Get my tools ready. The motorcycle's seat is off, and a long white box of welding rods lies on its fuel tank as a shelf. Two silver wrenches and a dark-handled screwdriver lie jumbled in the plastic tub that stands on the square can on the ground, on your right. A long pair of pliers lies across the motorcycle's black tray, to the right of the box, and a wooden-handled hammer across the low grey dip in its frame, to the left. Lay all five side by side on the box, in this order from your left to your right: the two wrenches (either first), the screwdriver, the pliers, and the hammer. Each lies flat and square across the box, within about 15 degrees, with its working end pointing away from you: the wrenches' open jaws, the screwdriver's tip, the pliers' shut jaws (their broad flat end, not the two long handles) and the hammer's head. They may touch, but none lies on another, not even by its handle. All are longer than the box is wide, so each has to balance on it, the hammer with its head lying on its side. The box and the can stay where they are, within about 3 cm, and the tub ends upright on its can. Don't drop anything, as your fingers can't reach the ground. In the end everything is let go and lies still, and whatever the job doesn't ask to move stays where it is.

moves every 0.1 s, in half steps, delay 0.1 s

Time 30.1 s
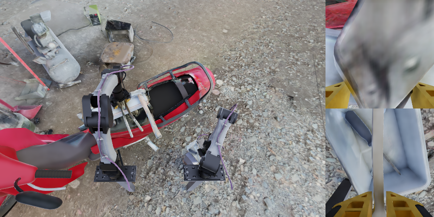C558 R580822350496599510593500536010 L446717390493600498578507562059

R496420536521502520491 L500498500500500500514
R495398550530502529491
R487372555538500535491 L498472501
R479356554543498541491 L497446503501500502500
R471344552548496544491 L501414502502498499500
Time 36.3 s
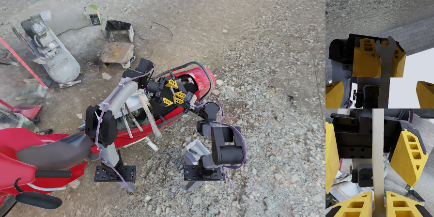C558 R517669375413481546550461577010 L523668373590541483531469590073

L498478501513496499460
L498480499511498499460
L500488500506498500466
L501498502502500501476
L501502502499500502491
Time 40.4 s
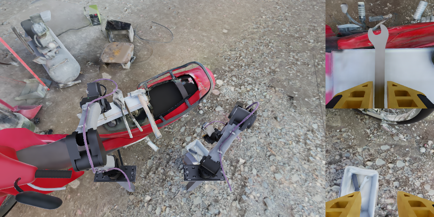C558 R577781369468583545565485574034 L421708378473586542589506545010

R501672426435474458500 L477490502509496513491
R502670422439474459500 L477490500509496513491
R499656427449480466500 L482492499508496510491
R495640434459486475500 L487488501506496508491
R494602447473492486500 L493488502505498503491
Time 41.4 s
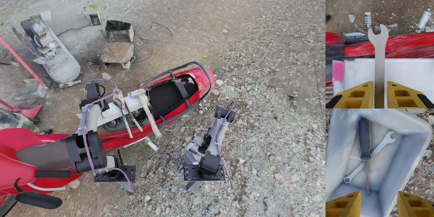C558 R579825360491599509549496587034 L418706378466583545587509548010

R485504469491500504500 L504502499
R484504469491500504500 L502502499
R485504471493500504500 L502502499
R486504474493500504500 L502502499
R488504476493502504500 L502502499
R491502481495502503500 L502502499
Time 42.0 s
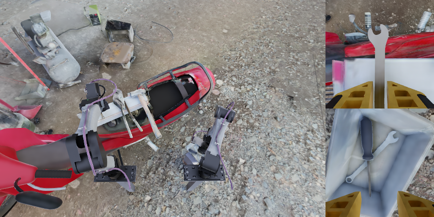C558 R578825358491599507548498587034 L418706378466583545587509548010

R495500488 L502502499
R496500493 L502502499
L502502499
L502502499
L502502499
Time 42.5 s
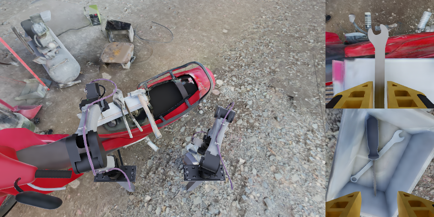C558 R577825357490599506549499587034 L418706378466583545587509548010

R501516496496500501492 L502514499
R502532492491498502492 L502528499
R504560485487498501489 L502534501
R511576489486496498493 L500532508
R511572489488496497495 L498522514506500502491
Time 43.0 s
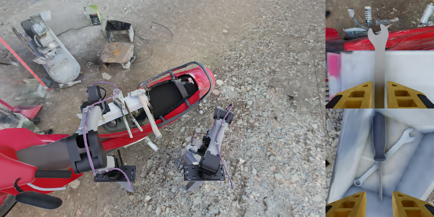C558 R576834355489599501549505587020 L418711376467584543588510547010

R509560490490496497500 L498520516506500502491
R507542496495498497500 L498514516
R507534498 L498510516
R508520502 L498506516
R509510506 L498508514
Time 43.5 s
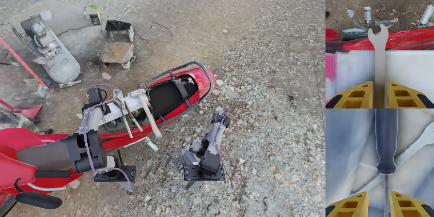C558 R576844352489599497549508587019 L418713377467583545587509548010

R508502508 L499508512
R508500508 L499508510
R508500508 L500508508
R508500508 L500506506
R506500508 L501502504
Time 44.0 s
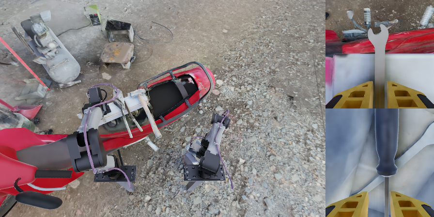C558 R577844352489599497549508587019 L418714378467583545587509548010

R505500505
hold
hold
hold
R501508502
R501518504
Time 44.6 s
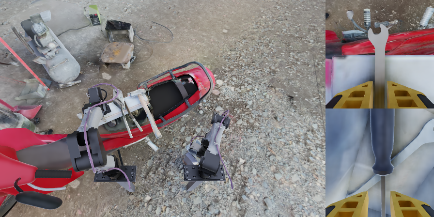C558 R577844353490599497549508587019 L418714378467583545587509548010

R501526502
R497528495
R495520488
R496510491
R498504493500498500482
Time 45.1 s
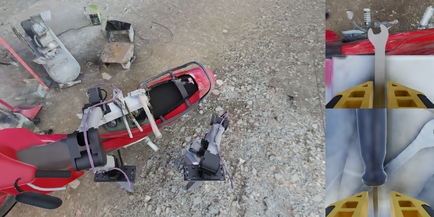C558 R578848354490600497549507587019 L418714378467583545587509548010

R499502496500498500482
R499502496500498500495
hold
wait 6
R510468525507500498497
R519434553514500495497
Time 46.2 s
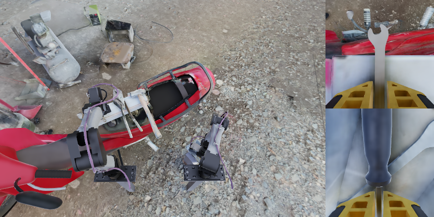C558 R578848354491600497548507587005 L418714378467583545587509548010

R521402553514500495497
R526376567516500494497
R531372579518500494497
R528376572516502494497
R513420535507502498497
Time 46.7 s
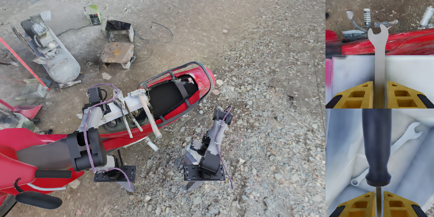C558 R579830356491600499547505588005 L418714378467583545587509548010

R497458495498502501497
R492484483495502503497
R493488488495502503497
R498488499
R501488504
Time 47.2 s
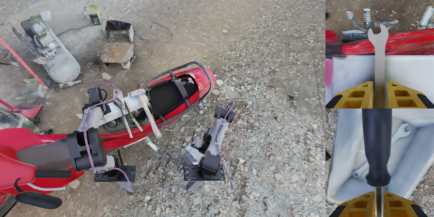C558 R578826355491600498547506588005 L418714378467583545587509548010

R501488504
R501488504
R500488506
R502488507
R503490511
R505490514
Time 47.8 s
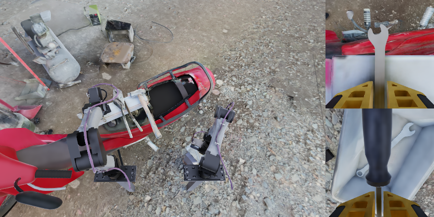C558 R578826353490599496547508588005 L418714378467583545587509548010

R506492518
R505494514
R502498507
hold
hold
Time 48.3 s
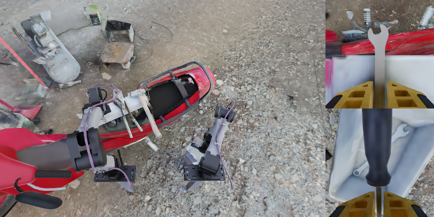C558 R579825355491600497547507588005 L418714378467583545587509548010

hold
R497478505504502507497 L500500500500500500514
R494454509507504512497 L500498500500500500513
R488416515513506522497 L500498500500500500511
R486392523519508528497
R483364526526508536497 L499450504508500502500
R475348524532506542497 L498402506514500504500
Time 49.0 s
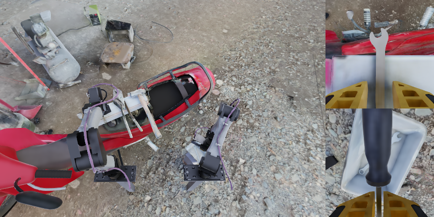C558 R577808358481598506552505585005 L418713378467583545587509548022

R467338522538506543497 L510370503515500498500
R461336521542504542497 L522356494512502493500
R457336522547504542497 L575390477502502463513
R453336521551504543497 L628430462490506435513
R456332525556504540497 L671466451478508413518
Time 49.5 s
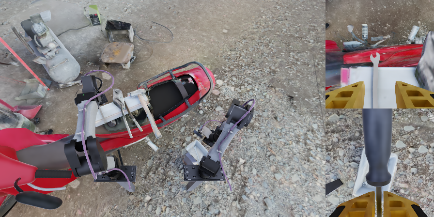C558 R572773362462587532558495581005 L424688381474581553588497548034

R454328525558502540497 L687480445468506402512
R452326526560500539497 L689482445459502398518
R449326528562498537497 L688484447451500396512
R444326524560494537497 L688476447445498398517
R442326524559490536497 L686466446440498401512
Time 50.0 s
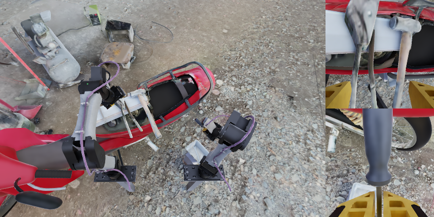C558 R565738367451562562561473575005 L458683375526589536576458549062

R439324521555486533497 L682444447437500402512
R433324517553480533497 L676428448436502406507
R425328509550472528497 L668414446431506409500
R420330503547468525497 L664406445428510412500
R416332498549464519497 L647406446429514419500
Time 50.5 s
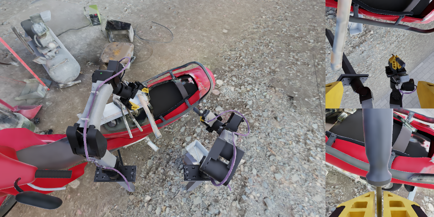C558 R553704369438531572558457569005 L491671370570571507551443564075

R414328498550462513497 L630410448430516427500
R399336498548456513497 L596424458441514443500
R388342499546452512497 L570436463452512456500
R384374506531452517497 L540454474467508470500
R387400511520456520497 L522468481479506480500
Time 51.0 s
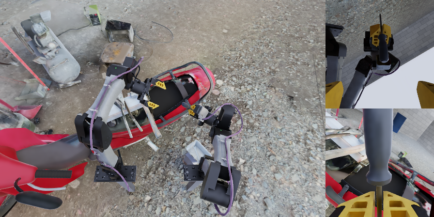C558 R531681365417510554542448575005 L509660364588545484540450577075

R409432515509466519497 L512478487485504486500
R433452519504476516497 L509484488489504489500
R467456522510492511497 L509488488489504489500
R488448522519500507497 L507488488490504491500
R500450523522504504497 L507492489492504492500
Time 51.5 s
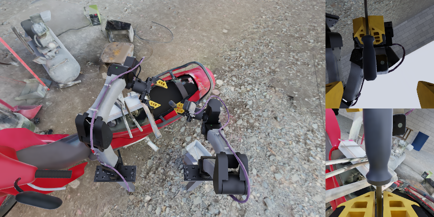C558 R517677363407504536531458585005 L510658364590541482538451578075

R502458523520506501497 L505496491493502496500
R500462523518506501497 L502498494
R501462521518504501497 L501500496
R501468519518504501497
R501476513515504500497
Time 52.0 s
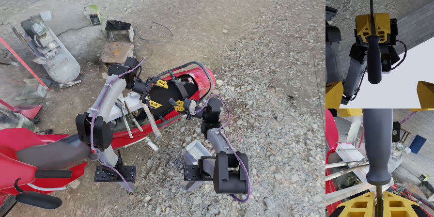C558 R517674365407502537532455583005 L510657363590538480538452580075

R500486506511502499497
R501490504508502500497
R499494502
R500500500
R500504500
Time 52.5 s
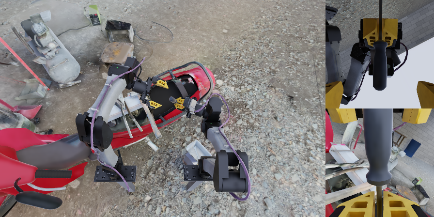C558 R517671366408500538533450580005 L511657363590538480538453580075

R501506498
R501508498
R501506498
R501506498
R500506500
R500506500
R501506498
R500506500 L513506497502500501500
R501506498 L529510493
R500506500 L544514489504500499500
R501506498 L552508491511498499500
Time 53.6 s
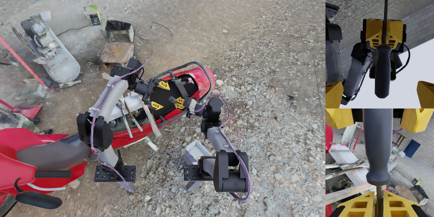C558 R517671366408500538533450580005 L515661361589538476540458581075

R501506498 L547496496518496496495
R500506500 L541490503521494497495
L522488512519492497500
L508486515517492498500
L500486515515492498500
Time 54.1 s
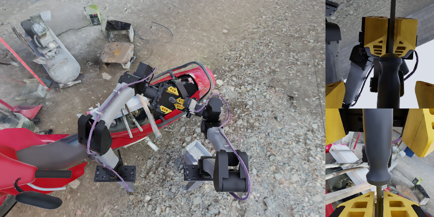C558 R517672366408500538533451580005 L522663358589538476540456580070

L497486510515494498500
L496488507515496498460
L496488507515496498460
L497488505513496499460
L497492505508498500469
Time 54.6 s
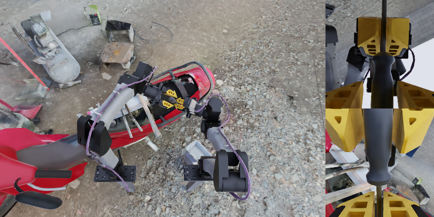C558 R517672366407500538533451580005 L522661359590538479538452579021

L497498503504498501479
L497498503504498501481
L499500504504498501481
L499500502504500501481
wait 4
R502500501498500499530
R502500501498500499530
R500500500498500499520
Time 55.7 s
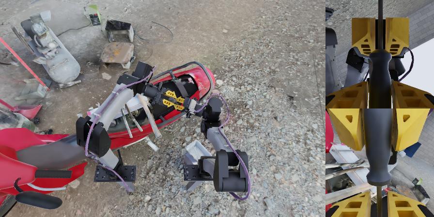C558 R517672366407500538533451581033 L522662360590540481538451579020

L501492496
L501492496497502495490
L502490494497502495490
R519496491 L483492502497502495490
R538494483 L466492510
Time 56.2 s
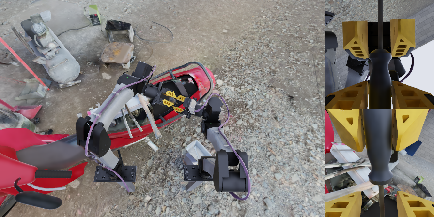C558 R517673366408501538534453581033 L522662360589541482538450578020

R576510481489510501500 L433510519510496509490
R600530475476516506500 L408528525521490522490
R615564479455526515500 L390560524532486544490
R616588484442532524500 L378580521542482561490
R603614493435534528500 L367586516549486573490
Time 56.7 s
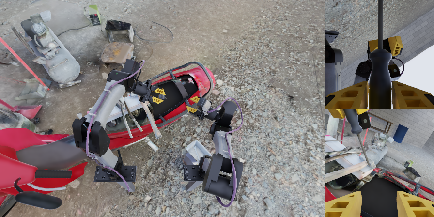C558 R541678369420505559555468577033 L505665367584554498539442571020

R590632504435534528500 L357596515547488581490
R571652505434530524500 L347604521543492588490
R565662505435532518500 L340608525537494593490
R559666497441530505500 L336602526534496596490
R554664492446528494500 L330594525531498600490
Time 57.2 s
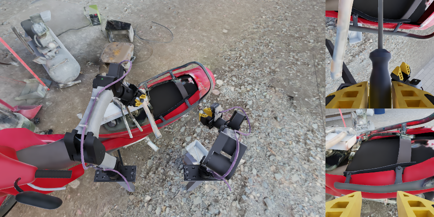C558 R559707373435524572576511564033 L479679372550583525562446556020

R548670484445524487500 L326580530531502601490
R543672478445520481500 L322570537530502603490
R540672474444516477500 L317562540525504606490
R542668474448514471500 L315556539521502607490
R543664478450508464500 L337566535516500595490
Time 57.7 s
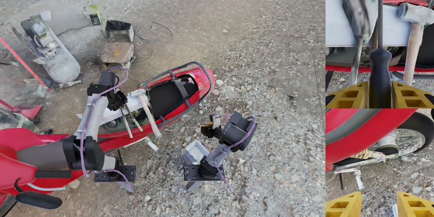C558 R566745368447559561585532542033 L449693375500592539586480548020

R545662487453504458500 L359576531511498584490
R543662493454500455500 L403568524509498558490
R538664490455500453500 L434552524508496539490
R537666485455504451500 L456524524510496525490
R538666481458506449500 L468512518507494519490
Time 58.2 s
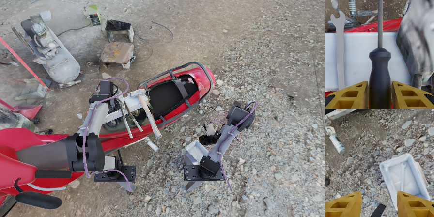C558 R571781361465588533591525532033 L434706378474586543589504545020

R536666481462508448500 L472510511503492513490
R536664481468508448500 L474514503499492512490
R530652489478508457500 L477516500497492512490
R524640496488508466500 L477516500497492512490
R517602505497508479500 L480516499495494509490
